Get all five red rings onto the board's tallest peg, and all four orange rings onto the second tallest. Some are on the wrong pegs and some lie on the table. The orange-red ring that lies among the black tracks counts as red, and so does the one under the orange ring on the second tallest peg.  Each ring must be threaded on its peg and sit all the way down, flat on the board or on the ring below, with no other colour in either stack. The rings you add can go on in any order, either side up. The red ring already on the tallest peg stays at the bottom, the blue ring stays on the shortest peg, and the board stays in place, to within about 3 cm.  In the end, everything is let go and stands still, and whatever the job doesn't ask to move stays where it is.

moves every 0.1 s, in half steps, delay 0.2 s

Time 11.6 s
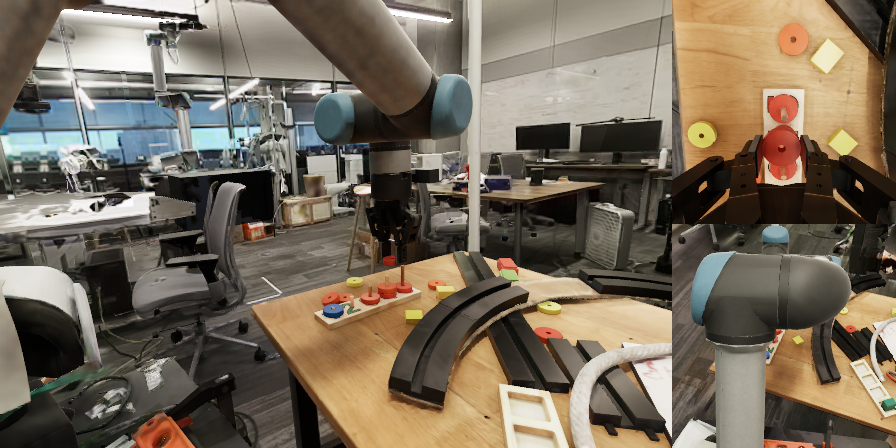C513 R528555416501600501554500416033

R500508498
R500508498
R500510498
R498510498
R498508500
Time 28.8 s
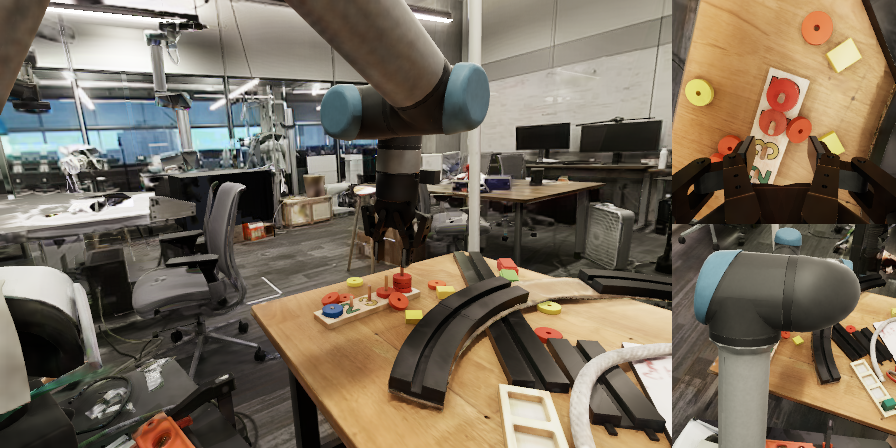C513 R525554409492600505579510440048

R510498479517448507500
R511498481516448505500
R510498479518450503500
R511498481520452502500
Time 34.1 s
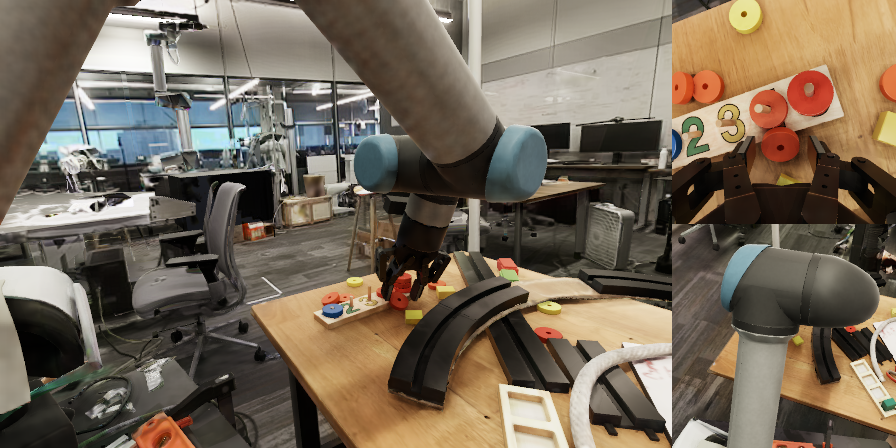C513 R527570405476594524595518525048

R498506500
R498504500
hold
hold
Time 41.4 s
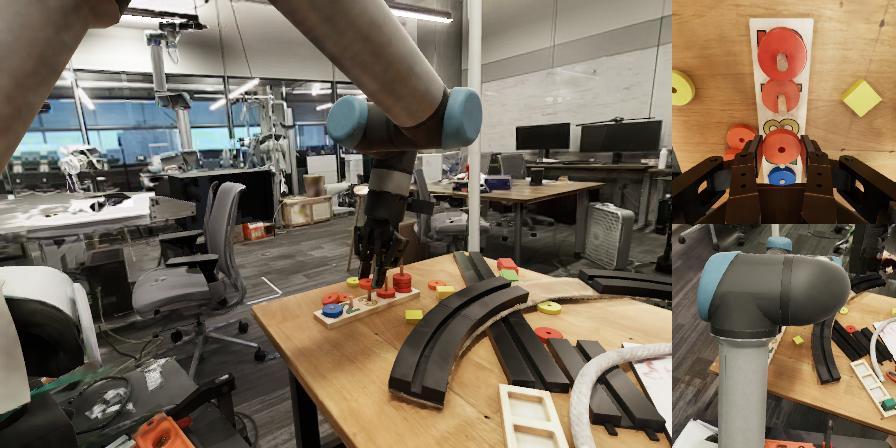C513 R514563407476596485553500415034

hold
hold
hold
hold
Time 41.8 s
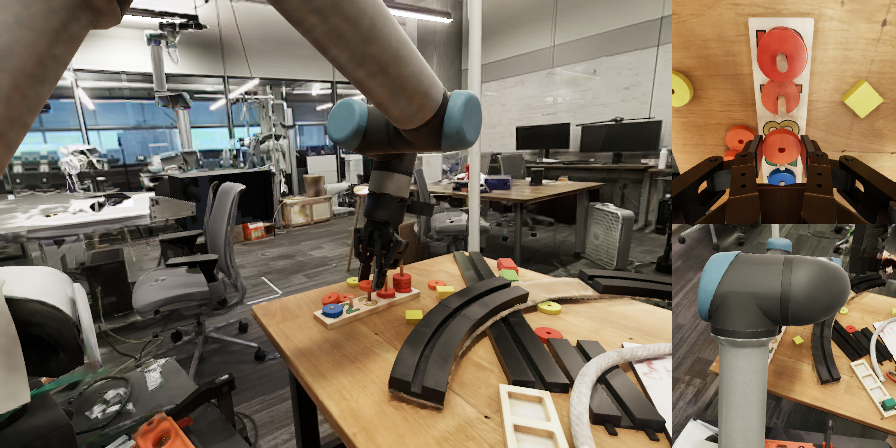C513 R514564407476596485553500415034

R500514500
R500538500
R500546500
R500530498
R500510500
hold
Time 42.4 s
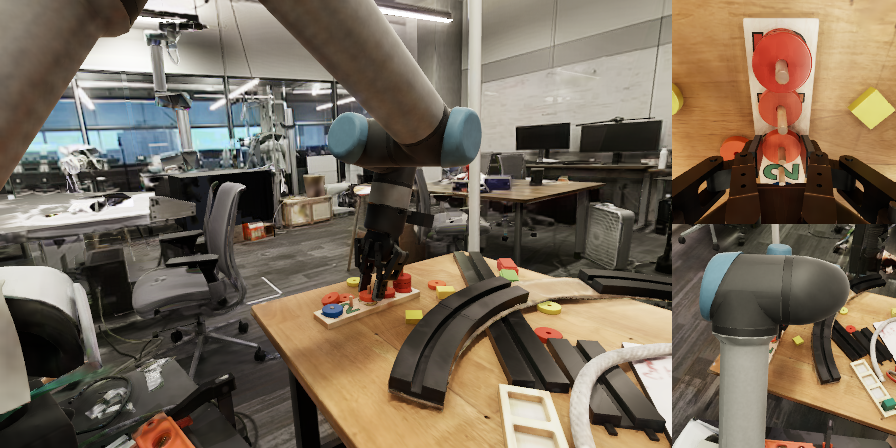C513 R514569407476596485553500415034

hold
hold
R500500498498500500520
R500500500498500500520
R500500500500500500520
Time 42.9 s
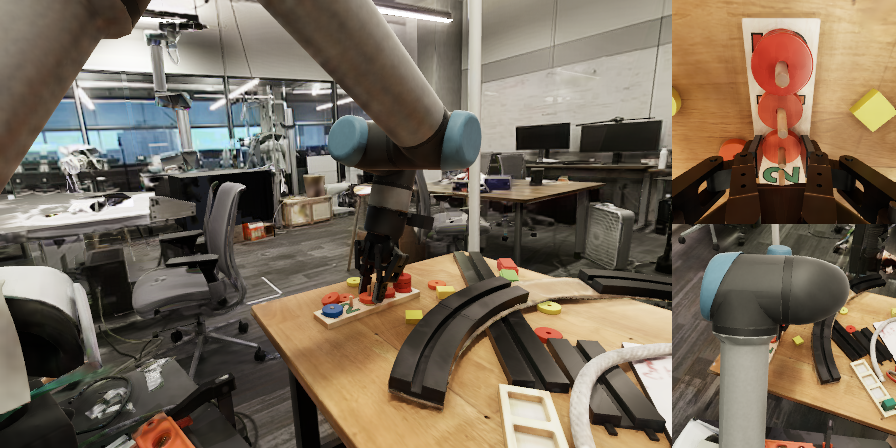C513 R514570407476596485553500415034

R500500500500500500512
hold
R502496500
hold
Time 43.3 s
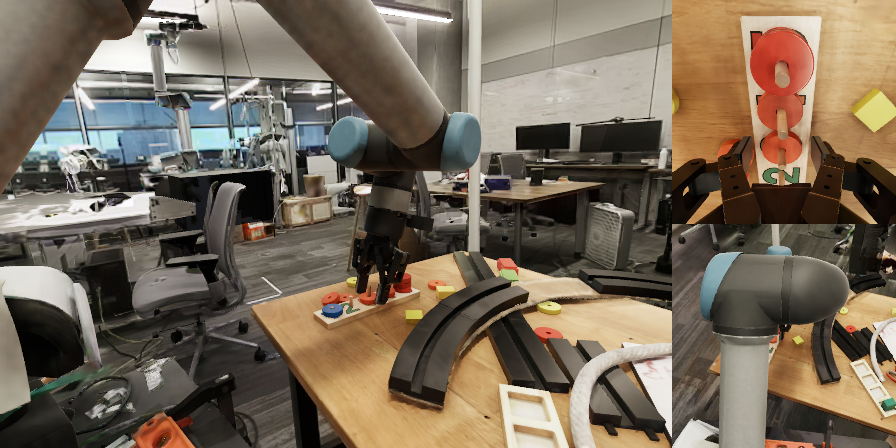C513 R513570407476596485553500415054

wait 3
R500486500
R500466500
R500456500
R500468502
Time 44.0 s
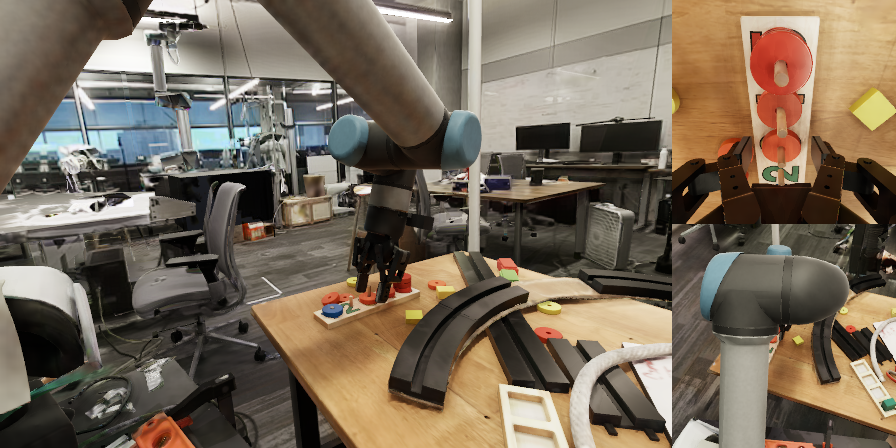C513 R513569407475596484553500415054

R500486502
R500494502
R502496500
R502496500
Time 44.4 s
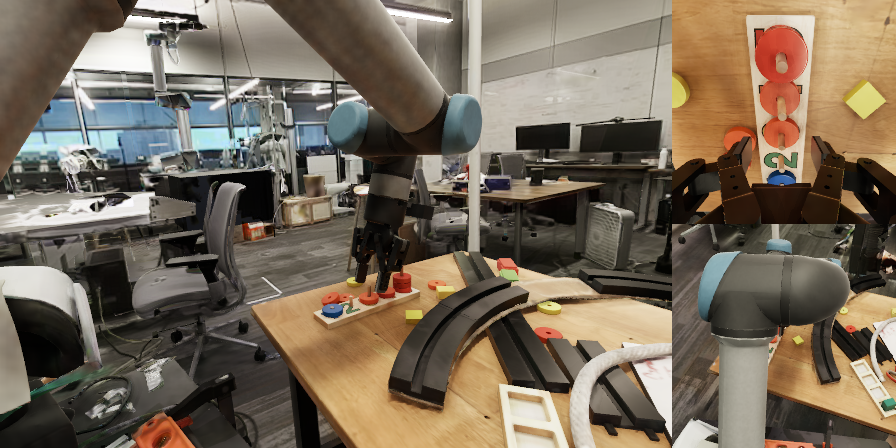C513 R513565407476596484553500415054

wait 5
R504500504504500496500
R519504513511498485500
R534506521518498473500
R540504527521498466500
R536498523519500466500
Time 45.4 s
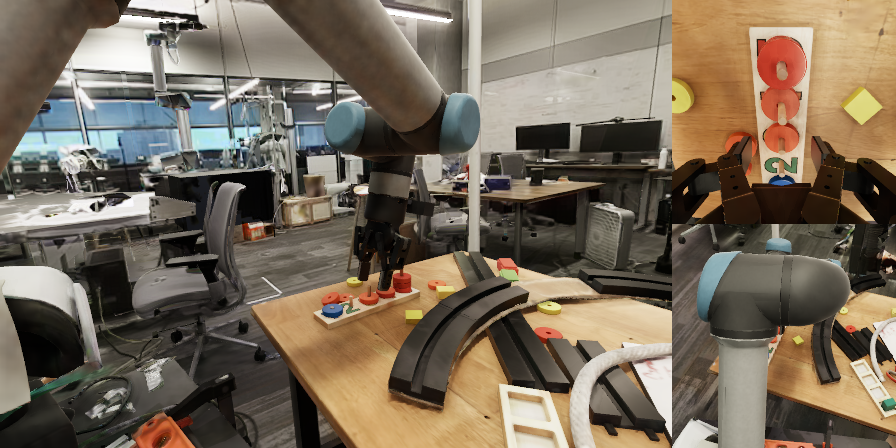C513 R516565409481598488553500415054

R523496516514500477500
R508500505507500489500
R500502500
R496504498
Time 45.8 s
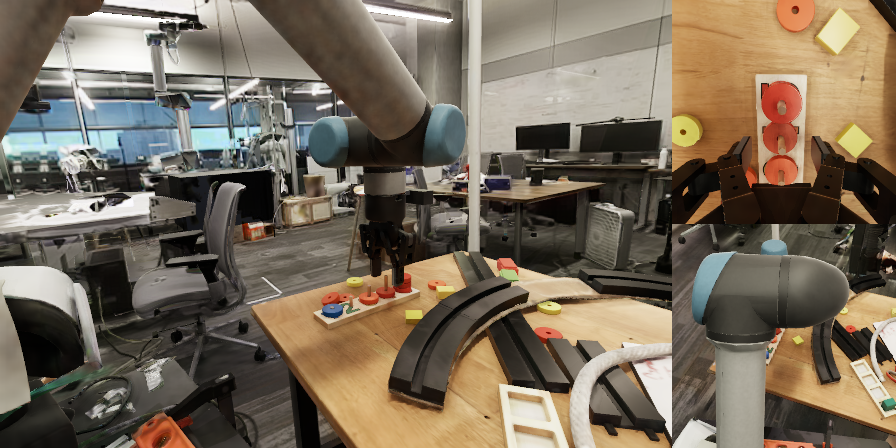C513 R522564412500600500554500416054

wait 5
R500514500
R500536500
R498546500
R498534498
R498516498
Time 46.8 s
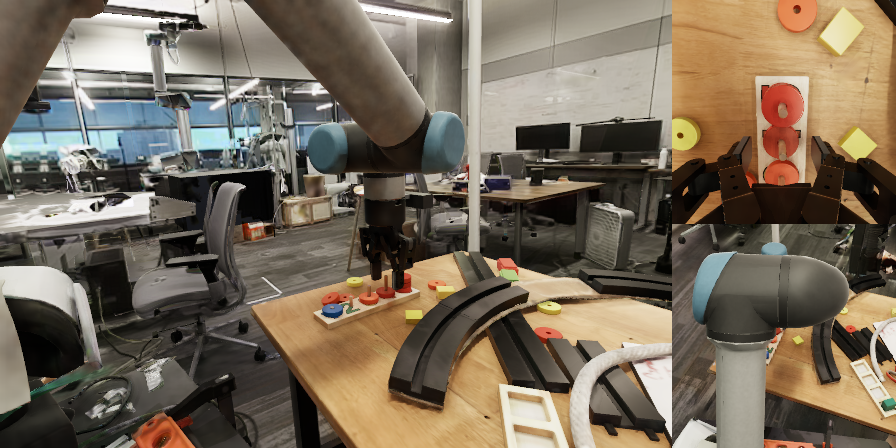C513 R522567413500600500554500416054

R498508498
R498506498
R500504500
hold
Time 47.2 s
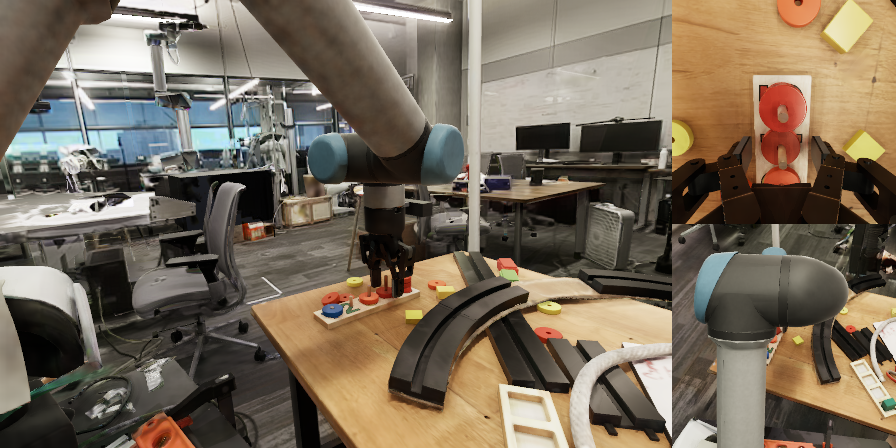C513 R522570412500600500554500416054

hold
R500500500500502500463
R500500500500502500463
R500500500500502500465
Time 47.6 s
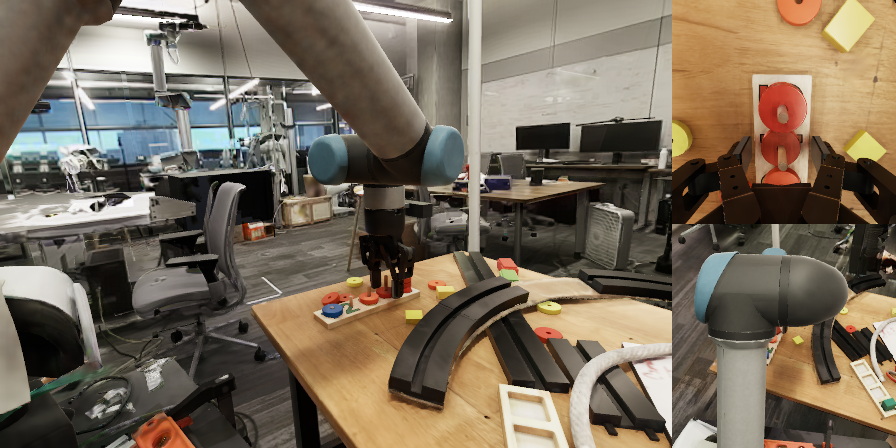C513 R522570412500600500554500416053

R502500500500500500480
R500500500500500500484
R500500500500500500484
R500500500500500500484
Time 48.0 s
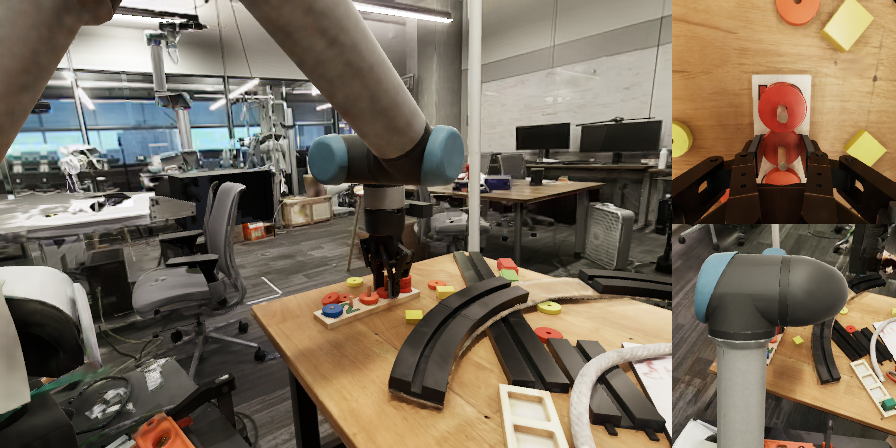C513 R522570412500600500553500415033

hold
R502472502
R502420502
R500396500
R500426500
R500470500
R502492502
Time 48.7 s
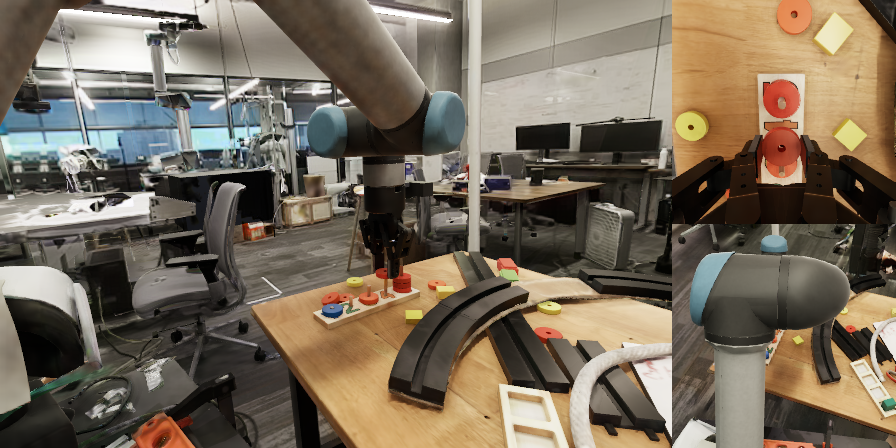C513 R522559412499600499553500415033

R502492502
R502492502
R502492502
R502494502
R502496502
hold
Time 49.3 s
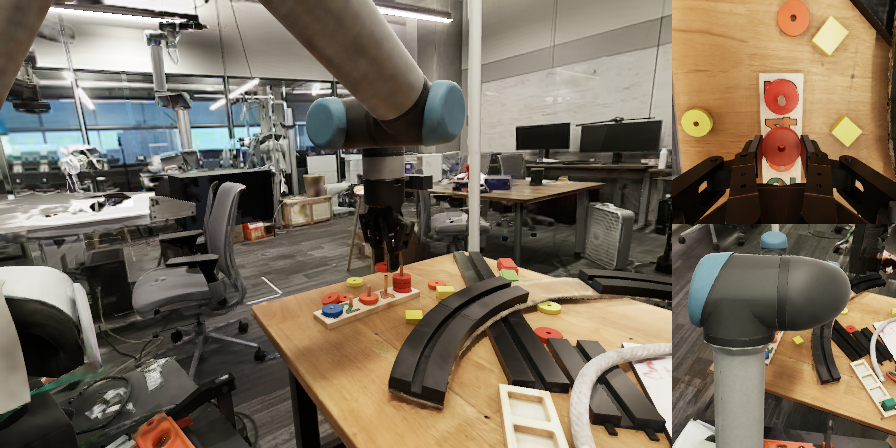C513 R522557412499600500553500415033

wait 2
R517498511
R551496530
R563496539
R542500525
R512506505
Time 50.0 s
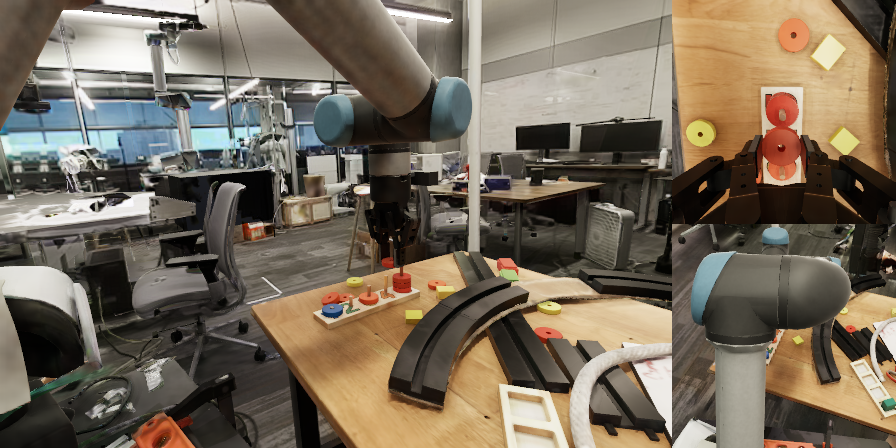C513 R527555416500600500553500415033

R500508498
R500508498
R498508498
R498510498
R498506498
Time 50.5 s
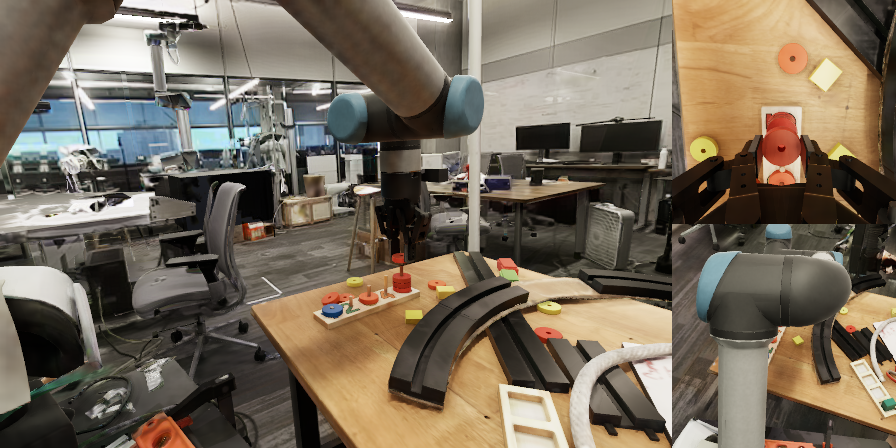C513 R530555418500600500553500415033

R500506500
R500504500
hold
hold
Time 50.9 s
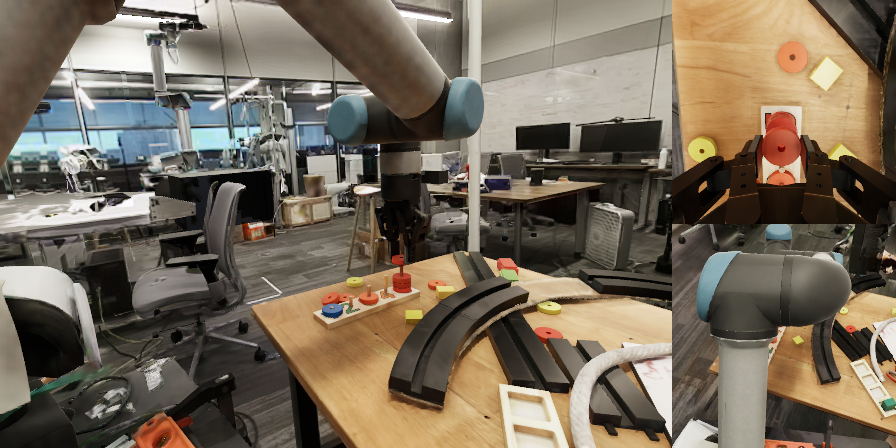C513 R530556418500600500553500415033

hold
R500502500
R500504500
R500504500
R500506500
R500506500
R500508498
